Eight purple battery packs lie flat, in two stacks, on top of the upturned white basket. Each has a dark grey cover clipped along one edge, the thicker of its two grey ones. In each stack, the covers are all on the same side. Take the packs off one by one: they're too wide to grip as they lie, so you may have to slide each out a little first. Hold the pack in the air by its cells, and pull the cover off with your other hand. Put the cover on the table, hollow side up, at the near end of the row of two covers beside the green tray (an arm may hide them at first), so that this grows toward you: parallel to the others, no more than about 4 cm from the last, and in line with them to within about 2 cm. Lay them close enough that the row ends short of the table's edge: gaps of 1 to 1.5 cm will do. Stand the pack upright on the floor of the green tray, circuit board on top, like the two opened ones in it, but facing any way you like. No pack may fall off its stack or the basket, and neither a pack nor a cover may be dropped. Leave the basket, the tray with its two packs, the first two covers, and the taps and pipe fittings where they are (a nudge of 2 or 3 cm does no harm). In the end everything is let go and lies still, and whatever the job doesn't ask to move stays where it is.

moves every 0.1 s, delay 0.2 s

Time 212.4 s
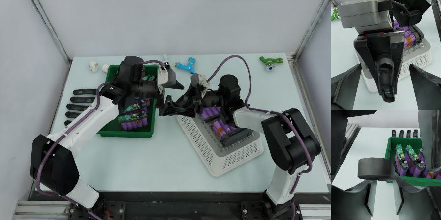C557 R496684369400500493493502600026 L507667368596526505502511401079

L500500499500501500460
L500500499500501500460
L500500499500501500460
L500500499500501500460
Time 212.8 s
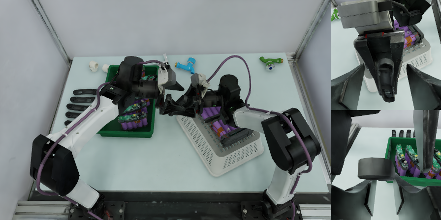C557 R496684369400500493493502600026 L507668368596526505502511401055

L500500499500501500463
L500500499500501500475
L500500499500501500475
L500500499500501500475
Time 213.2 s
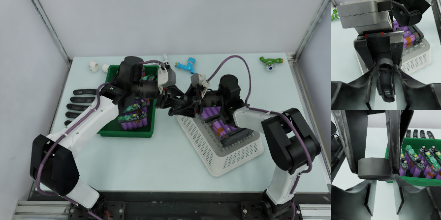C557 R496684369400500493493502600026 L507668368597526505502511401025

R499500500500500500517
R500500500500500500517
R500500500500500500517
L500498499
L500496499
L500495500
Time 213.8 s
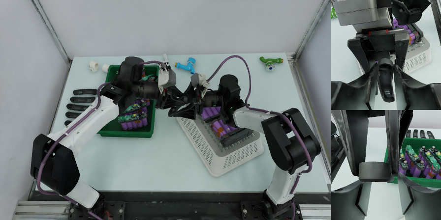C557 R496684369400500493493502600042 L507669368596527504502510401025

L500495500
R513503500498500499500 L484498495499501501490
R527506500496501497500 L469502489498502504490
R547512494489512488500 L444513483497502512490
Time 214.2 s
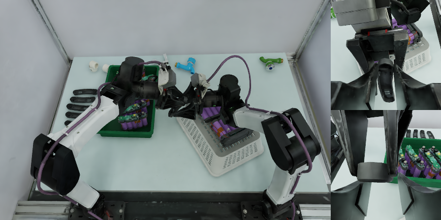C557 R496684369400500493493502600042 L507669368596527503501510400025

R565517487482525480500 L423520480499501520490
R572508477482534474500 L413523479501501525490
R571502473484539472500 L412523479504502527490
R570508474484541470488 L412527482505502529490
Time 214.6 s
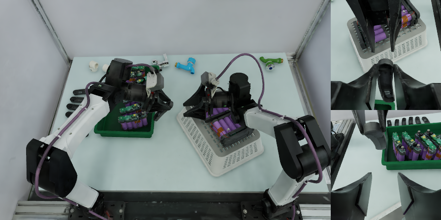C557 R508685369401509506507511599042 L492673367593537503501507400025

R572520475480543469488 L410530484505502531490
R575527476479544469491 L409531487506502532490
R576525477480544470500 L408531490506502532490
R575516479484543471500 L407533492505501533490
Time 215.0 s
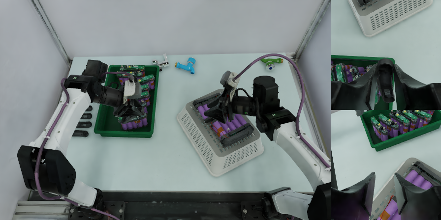C557 R527677362414531540545512588031 L466680365581558508500512401025

R573509480487541473500 L407533493505501534490
R558505484490533480500 L407537495504500534490
R543502488493526486500 L407541495503500535490
R527503492495516491500 L409550494502498535490
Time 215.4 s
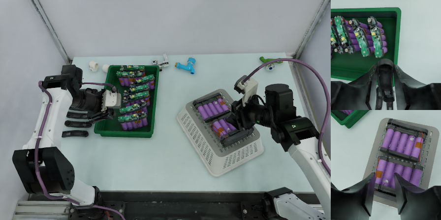C557 R545678357444554563577506564031 L440687367562576517499522402025

R517502495497510495500 L411554497503498535490
R510501498499506497500 L418558497503497534490
R506499499500504498500 L423558498503496533490
R503498499 L443558494497497524490
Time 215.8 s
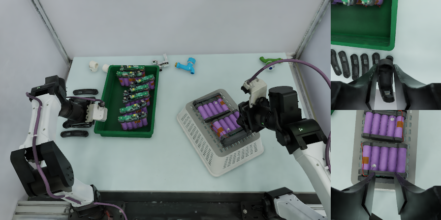C557 R553679354460563567586501550031 L415701366538590520496523403025

R503497500 L461556491491499515490
R502497500 L477551491486500506490
R500497500 L489549488483500500490
R499498500 L493534486486499500490
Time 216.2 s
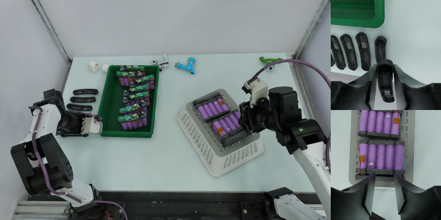C557 R554679354463563568588500548031 L401717365521596519494520402025

R499499500 L495518487491499501490
L494506489495499502490
L494503490496499503490
L494502490496499503490
